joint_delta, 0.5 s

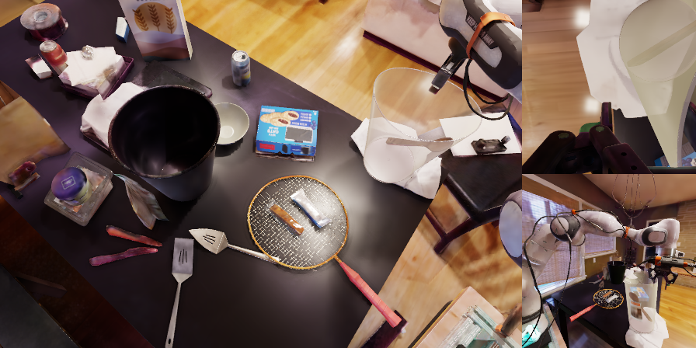R joints -28 35 -22 -70 13 104 -57, 533 -489 306, 1 1 -100, -15 99 0, 54. Camera 373 244 959, 35 -30 -89, -65 -76 0

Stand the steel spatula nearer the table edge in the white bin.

R499504500508499491500499
